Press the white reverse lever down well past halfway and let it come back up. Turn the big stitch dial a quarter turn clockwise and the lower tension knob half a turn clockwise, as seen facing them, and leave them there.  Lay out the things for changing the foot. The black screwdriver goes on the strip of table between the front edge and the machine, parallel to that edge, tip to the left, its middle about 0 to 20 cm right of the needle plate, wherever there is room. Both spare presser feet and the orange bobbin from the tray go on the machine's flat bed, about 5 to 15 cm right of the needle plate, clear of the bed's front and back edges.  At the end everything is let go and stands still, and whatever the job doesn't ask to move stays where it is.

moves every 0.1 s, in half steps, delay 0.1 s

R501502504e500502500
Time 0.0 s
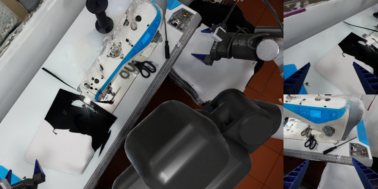C581 R555728337426559533540500592104e630670255 L388730218473558577593495536103e463698135

R502510514503504500500e498506504
R504520529506508500500e498512507
R506530543508512500500e497518511
R509540554511516501500e494524517
R508550560513518499500e493528519
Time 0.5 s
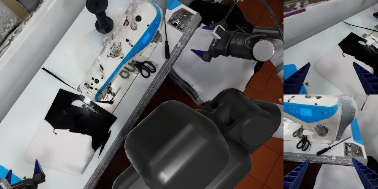C581 R556733344429557541547495588104e630673256 L388730218473558577593495536103e463698135

R508556560516518497500e490530522
R506558560519516497500e487532525
R503560557520514495500e487536528
R499560552523512495500e484536530
R488554543526508496500e482536530
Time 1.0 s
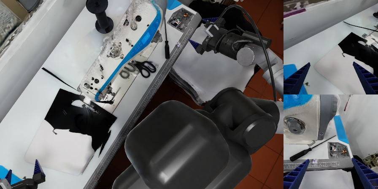C581 R558747360438550561559478578104e627681263 L388730218473558577593495536103e463698135

R481550533527504491500e480536532
R468540524530500494500e479534533
R457532512531494496500e478530536
R449526497531488496500e475534528
R438514486531486499500e475532526
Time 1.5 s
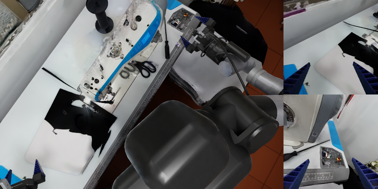C581 R551756367440534573557454568104e622689271 L388730218473558577593495536103e463698135

R433504474533480500500e476526530
R430498464531476502500e477522529
R433496456527476503500e479518527
R436490450525476504500e480516526
R442488448524476505500e482512522
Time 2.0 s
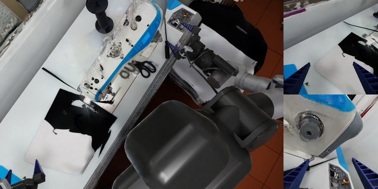C581 R534756359427512567546436562104e616695278 L388730218473558577593495536103e463698135

R452490449518476505500e485510519
R463492456513480505500e488508516
R475492466510486505500e491506511
R484496479506492503500e494504505
R493500493e497502503
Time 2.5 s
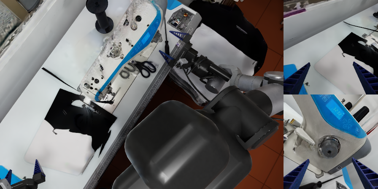C581 R524753348416500554538430560104e613697281 L388730218473558577593495536103e463698135

hold
hold
hold
hold
R496500504500500500478
R490500507500500500478
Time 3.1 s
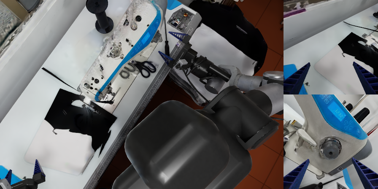C581 R524753348416500554538429560099e613698282 L388730218473558577593495536103e463698135

R487500509500500500488
R488500508
R491502505
R493502507500500500484e496512487
R493502507500500500484e495512486
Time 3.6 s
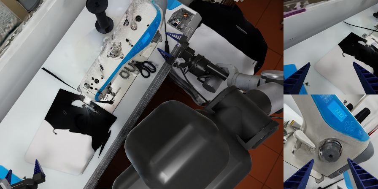C581 R521753349415499553538429560079e611699283 L388730218473558577593495536103e463698135

R497500508500502500491
R496502504
R494500505
R494500505
R496500504
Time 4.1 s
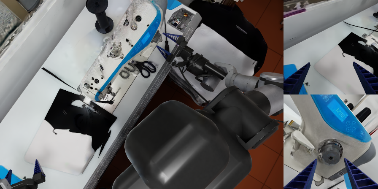C581 R519753350416499554538429560067e610701281 L388730218473558577593495536103e463698135

R496500504
R494500505e496508490
R494500505e496510487
R498502504
R498502504
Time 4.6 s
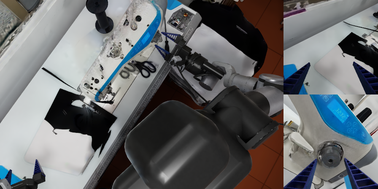C581 R518753351415499553538429560067e609702280 L388730218473558577593495536103e463698135

R496502504
R494500505
R496500504
R499500501499500499460
R500500500500500500460
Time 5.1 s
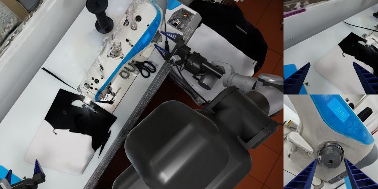C581 R517753352416499554538429560061e609702280 L388730218473558577593495536103e463698135

R500502500500500500460
R500502500500500500460
R500502500500500500460
R500502500475500514490
R500502500452500530490
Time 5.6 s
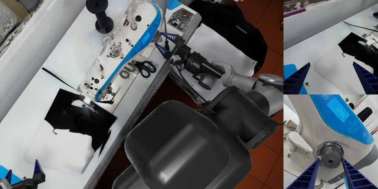C581 R517753352416499554540433562056e609702281 L388730218473558577593495536103e463698135

R500500500436500539490
R500500500426500546490
R500500500418498553490
R500500500415498555490
R499500499418498553490
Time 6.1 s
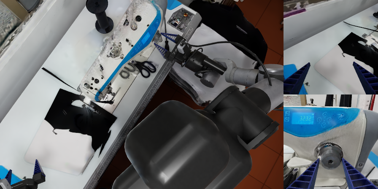C581 R517753352416499554554506584056e610697288 L388730218473558577593495536103e463698135

R499500499423500549490
R499500499434500541490
R499500499446498536490
R499500499472498520490
R497500500494500505490
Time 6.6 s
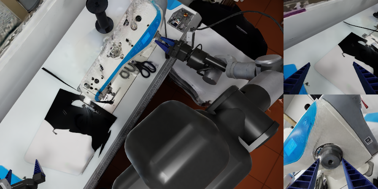C581 R517753352416500554538571559055e608694294 L388730218473558577593495536103e463698135

hold
hold
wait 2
R497500500500500500514
R497500500500500500512
R497500500500500500511
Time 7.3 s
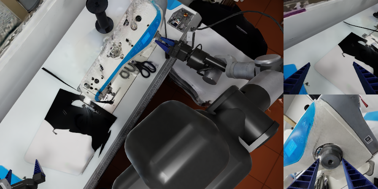C581 R517753352416499554537572558061e608694295 L388730218473558577593495536103e463698135

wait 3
R507500496
R515500492
R518500490
R512500492
R510498493
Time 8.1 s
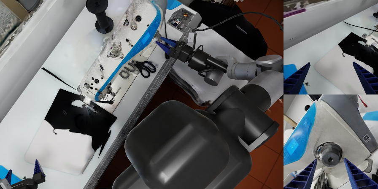C581 R519753351416499554537572558066e609694294 L388730218473558577593495536103e463698135

R512498492
R515498492
R512498492
R510498493
R509496495
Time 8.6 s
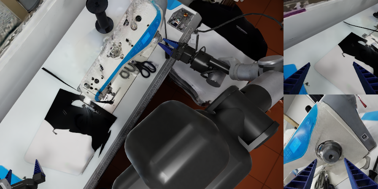C581 R521753349416499554537572558067e610692293 L388730218473558577593495536103e463698135

R509496498
R512488495500498500460
R516480491500500500460
R513484494500500500460
R504494496500500500467
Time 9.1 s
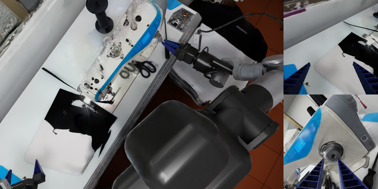C581 R524750348416500554537572558027e612690293 L388730218473558577593495536103e463698135

R501498499500500500480
hold
hold
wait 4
R492502491e503502494
R472510469496502496500e507510478
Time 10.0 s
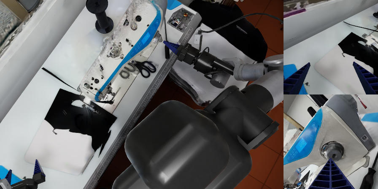C581 R524750347416500554537572558000e613690292 L388730218473558577593495536103e463698135

R446512441492502491500e513516458
R433498426490500492500e515518448
R437482433493498495500e514516450
R460480456e509510465
R484488482e504504483
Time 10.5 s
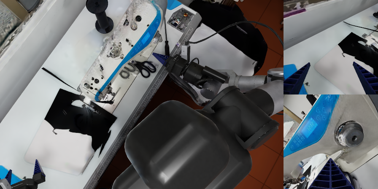C581 R511750333416508554542572555000e616693283 L388730218473558577593495536103e463698135

R496498496
hold
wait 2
R490506504
R482514510
R484512509
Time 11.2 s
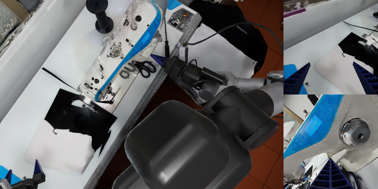C581 R509750332416508554542572555000e615694281 L388730218473558577593495536103e463698135

R490518507
R491526505
R493522504
R497528500
R499532499
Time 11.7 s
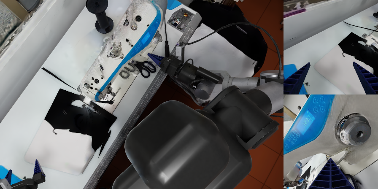C581 R506754334416507554542572555000e611698283 L388730218473558577593495536103e463698135

R500530497
R500528497
R500532497
R502524496
R503514497
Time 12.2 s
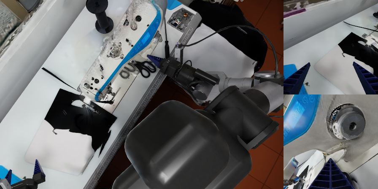C581 R506760334416507554542572555000e608701283 L388730218473558577593495536103e463698135

R503496497
R503484497
R500480497
R503480497
R506478495
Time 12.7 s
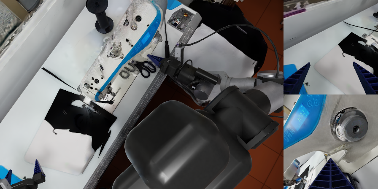C581 R506756334416507554542572555000e610699283 L388730218473558577593495536103e463698135

R509478495
R507488496
R506492489500500497526
R506486483500500497526
R507480481499500499518
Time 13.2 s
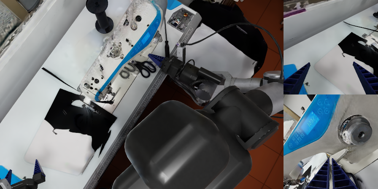C581 R507751332416508554542572555016e614696281 L388730218473558577593495536103e463698135

R508480479
R507478481
R505486487
R503494494
hold
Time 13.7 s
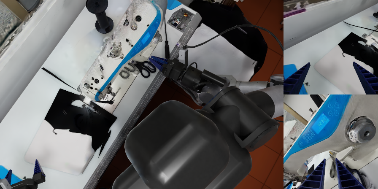C581 R509747328416509554543572555026e617693278 L388730218473558577593495536103e463698135

hold
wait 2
R480504481501494501500e492510500
R429514424506480500500e472536499
R374520355511464501500e448562496
R347508310515452505500e432572497
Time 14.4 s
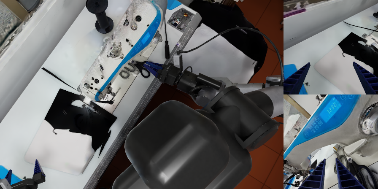C581 R499749317411507546537569562026e614697278 L388730218473558577593495536103e463698135

R359492312518454508500e429564499
R409486369514468506500e449542500
R463494442503486503500e479516500
R492502488
hold
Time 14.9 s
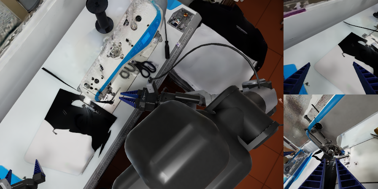C581 R476748286402500521516563576026e602709278 L388730218473558577593495536103e463698135

hold
hold
R494500500
R490500501
R489500502
R489500502
